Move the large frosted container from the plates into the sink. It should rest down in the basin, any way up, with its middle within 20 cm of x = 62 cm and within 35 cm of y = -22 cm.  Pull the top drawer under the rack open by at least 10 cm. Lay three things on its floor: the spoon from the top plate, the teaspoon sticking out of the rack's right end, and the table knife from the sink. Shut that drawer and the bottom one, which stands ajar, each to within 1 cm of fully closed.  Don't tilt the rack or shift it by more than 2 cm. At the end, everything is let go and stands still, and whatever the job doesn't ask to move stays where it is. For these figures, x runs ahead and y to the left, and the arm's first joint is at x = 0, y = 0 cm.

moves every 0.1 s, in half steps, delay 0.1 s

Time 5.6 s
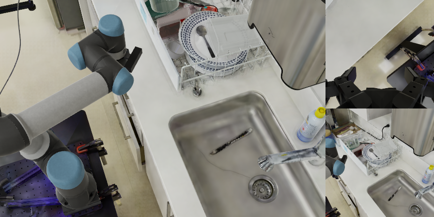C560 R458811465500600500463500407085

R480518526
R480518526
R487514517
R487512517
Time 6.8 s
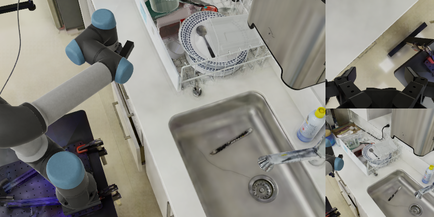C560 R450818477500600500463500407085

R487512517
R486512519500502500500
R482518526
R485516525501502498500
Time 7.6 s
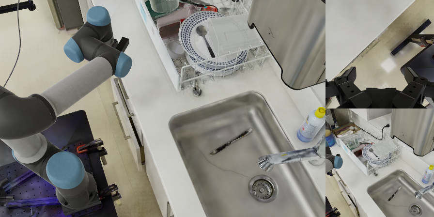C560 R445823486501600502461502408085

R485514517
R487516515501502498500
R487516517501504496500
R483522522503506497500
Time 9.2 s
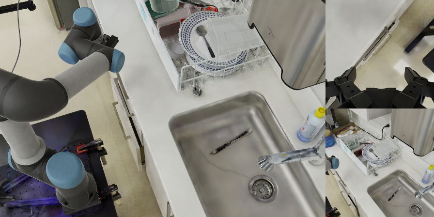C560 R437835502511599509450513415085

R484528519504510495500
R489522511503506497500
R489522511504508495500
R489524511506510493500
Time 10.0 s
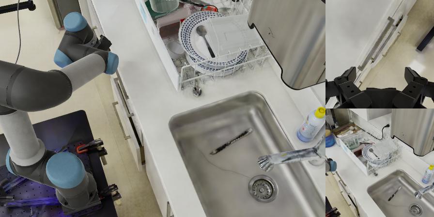C560 R434842508520597515441524423085

R489532511509516490500
R489534511509516490500
R490534512507516490500
R489534511510518488500
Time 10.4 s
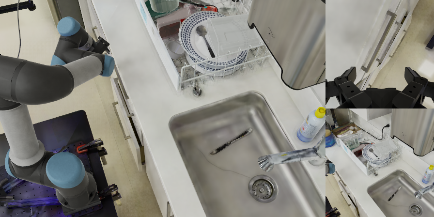C560 R432847512529594519435534432085

R491534510510518488500
R489534509511518489500
R492532508509516490500
R492530508507516490500
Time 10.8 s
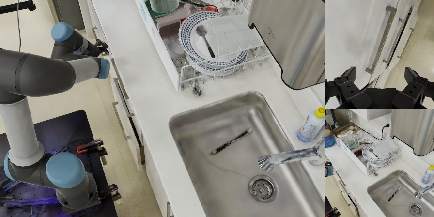C560 R431852514538590522430544443085

R492530506507516490500
R492528508509516490500
R492526508508514492500
R494522507506510493500
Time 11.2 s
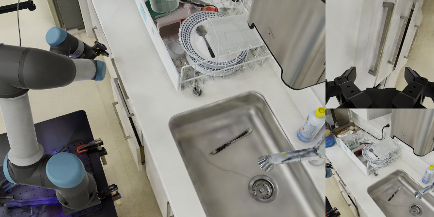C560 R430856516545586523428551453085

R495520505504510493500
R495518505504510493500
R495516505506510493500
R495516505505508495500
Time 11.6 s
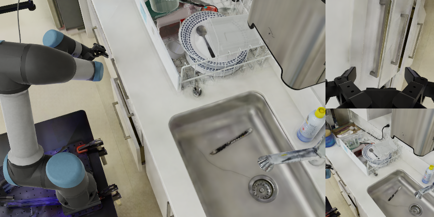C560 R430859517551583523427555459085

R495514505504508495500
R495514505503506497500
R495512503503506497500
R496512501503504497500
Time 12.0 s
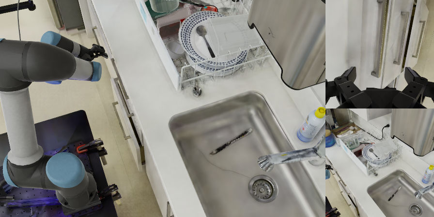C560 R429861519553581523427558464085

R496512501501506496500
R496510501
R496510501501504498500
R496510499501502496500
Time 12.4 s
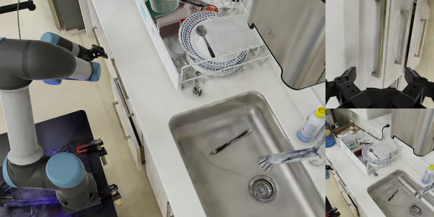C560 R429862519556580523427560467085

R496508501
R496508501502502499500
R496508501502504499500
R496510499
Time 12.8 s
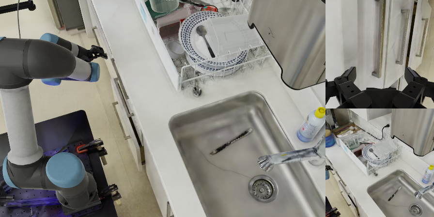C560 R429863520557579523427562469085

R496508499501504498500
R496508499
R496508501501504498500
R496510501
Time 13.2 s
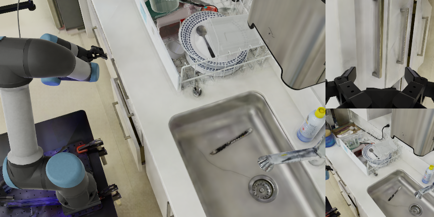C560 R429864520558578522427563472085

R496508501501502496500
R498508499501502496500
R498506499
R499506498
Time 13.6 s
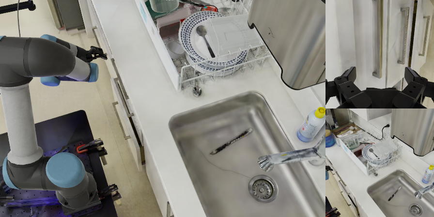C560 R429865521560577522428564474085

R497504497
R497504497
R497504497
hold
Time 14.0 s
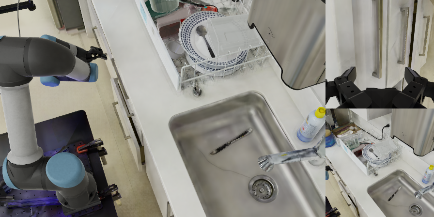C560 R428865520560577522428564473085

hold
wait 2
R506510502500500500461
R513520504500500500461
R517528505500500500464
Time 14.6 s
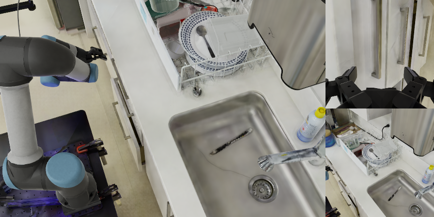C560 R429866520560577522428564473075

R519528505500500500479
R519526507500500500495
R521526508
R520524510
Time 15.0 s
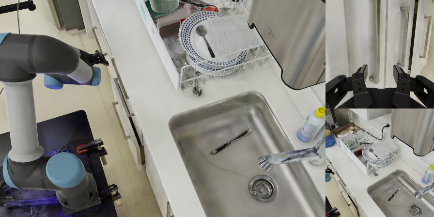C560 R432872521561576522429564473046

R523526508
R522524510
R521522508
R518518509
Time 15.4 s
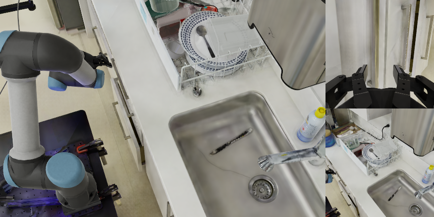C560 R435876522561576522429564473046

R517518507
R516516509
R515514506
R514512508
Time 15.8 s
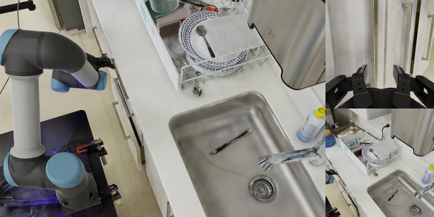C560 R437879523561576522429564473046

R511506505
R510506507
R511506505
R513508506
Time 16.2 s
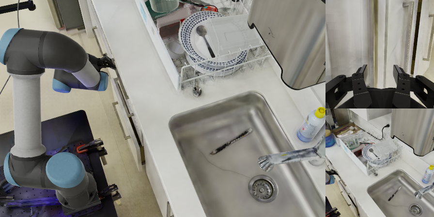C560 R438881523561576522429564473046

R511506505
R510506507
R509506507
R509504505
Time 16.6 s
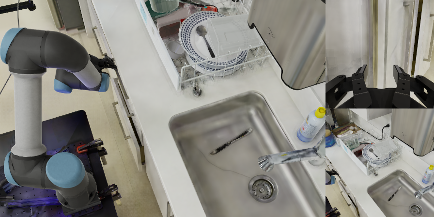C560 R439883524561577522429564473046

R509504505
R509504505
R509504505
R509502505
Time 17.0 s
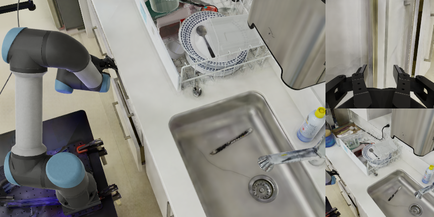C560 R440884524561576522429564473046

R509502505
R507502504
R507502504
R507502504
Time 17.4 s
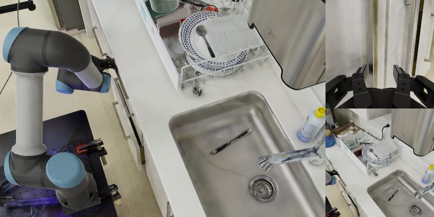C560 R440884524561577522429564473046

R509504507
R509504507
R509504507
R507502504
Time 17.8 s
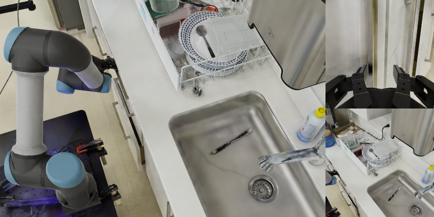C560 R441885524561577522429564473046

R507500504
R505498504
R505498504
R505498504
R505498504
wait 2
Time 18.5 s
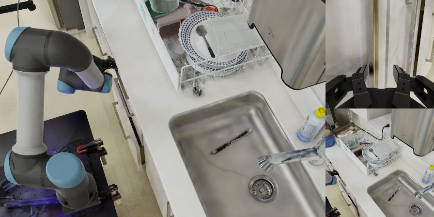C560 R442885525560577522428564473046

hold
R494500498
R489500495
R479500492
R472498488
R466498488
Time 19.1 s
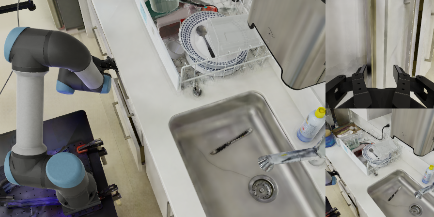C560 R440886524560577522428564473046

R474498491
R474498491
R470498489
R463498485
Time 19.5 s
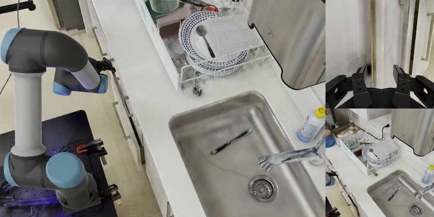C560 R436886523561576522428564473046

R463498485
R463498485
R463498485
R463498485
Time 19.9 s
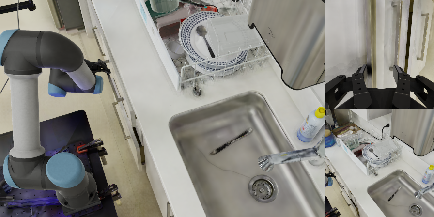C560 R430886521561576522428564474046

R472498490
R472498490
R470498488
R463498485
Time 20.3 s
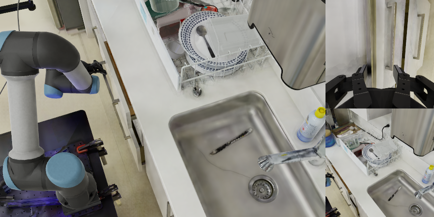C560 R425886519561576522428564473046

R463498485
R463498485
R463498485
R463498485
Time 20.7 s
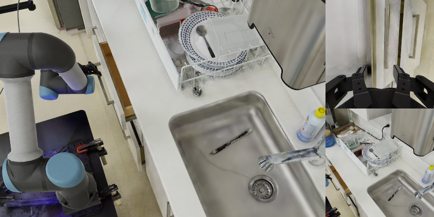C560 R419886517561576522428564474046

R468498487
R468498487
R466498486
R463498485
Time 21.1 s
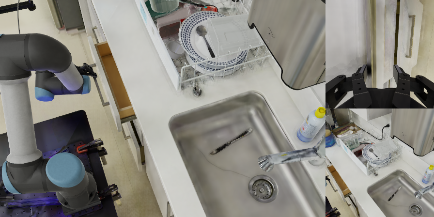C560 R415886515561576522428564474046

R464498486
R468498487
R470498488
R472498488
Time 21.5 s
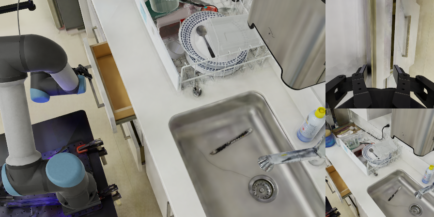C560 R410886513561576522428564474046

R474498489
R477498492
R479498492
R485498494
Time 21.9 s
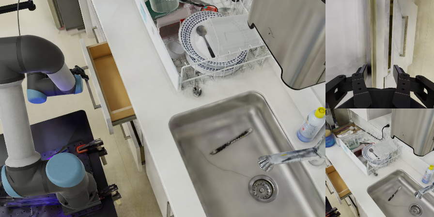C560 R406886512561576522428565473046

R485498494
R485498494
R483498493
R483498493
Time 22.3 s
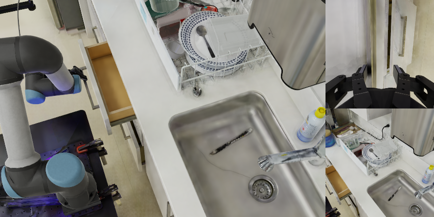C560 R405886511561576522428564473046

R485498494
R485498494
R487498494
R487498494
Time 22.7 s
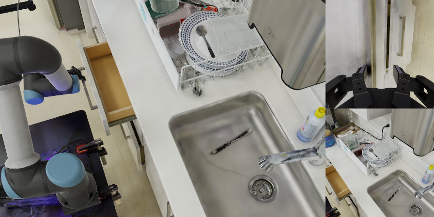C560 R403886511561576522428564473046

R489498495
R489498495
R489498495
R489498495
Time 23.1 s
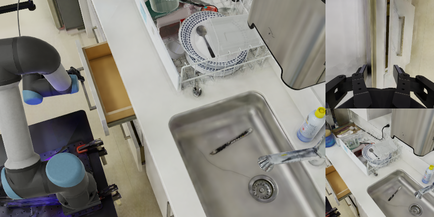C560 R402886510561576522428564473046

R489498495
R491498495
R491498495
R491498495
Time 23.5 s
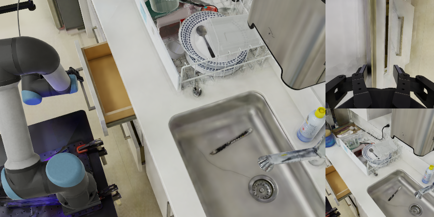C560 R401886510561576522428564473046

R489498495
R489498495
R491498495
R493498496
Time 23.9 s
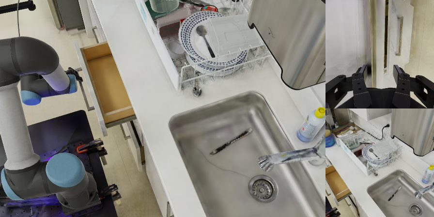C560 R400886509561576522428564473046

R495498496
R495498496
R495498496
R495498496
R497498497
R497498497
R497498497
R496498499
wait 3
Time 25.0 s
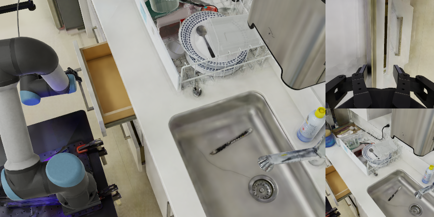C560 R399885509561577522428564473046

hold
R483478493
R466456486
R469448485499500504500
R487458488
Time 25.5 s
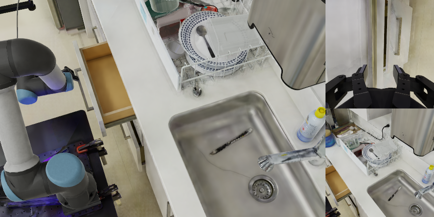C560 R396881508560577522428564473046

R519436483495500517500
R539408473491500525500
R555388467489500532500
R554394469488500530500
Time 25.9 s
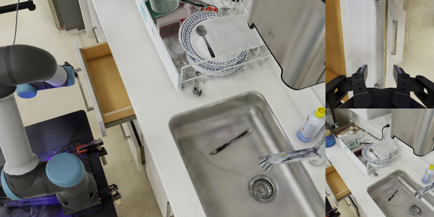C560 R399865503549585518421553470046

R559414469489498526500
R557430468490494522500
R547460472494492513506
R537474479495494509506
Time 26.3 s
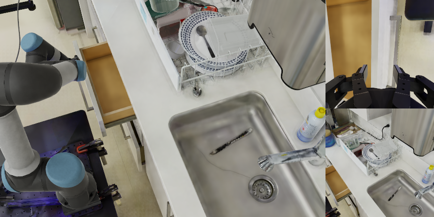C560 R409852498536592514415539464047

R530488483496496505505
R530488483496496505500
R530488483496494505500
R522492487497496503500
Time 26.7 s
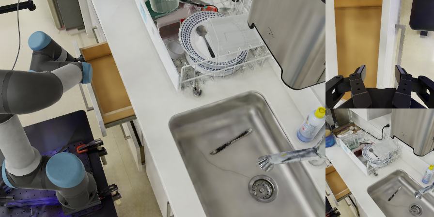C560 R413850495533593514415536461052

R522494487497496503500
R525498484498494501500
R532496482497492503500
R532496482497492503500
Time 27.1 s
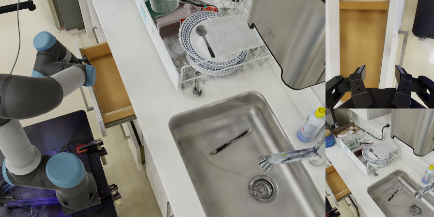C560 R417848492531594513417534456052

R530496481497492503500
R530496481497492503500
R530496481497492503500
R532496482497494503500
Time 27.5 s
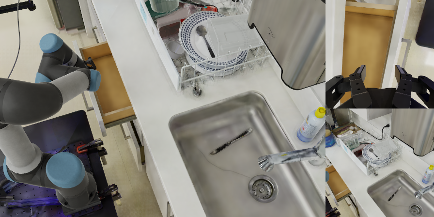C560 R422847489528595513418531451052

R522498487
R522498487498496501500
R523498486498494501500
R530498481497492503500
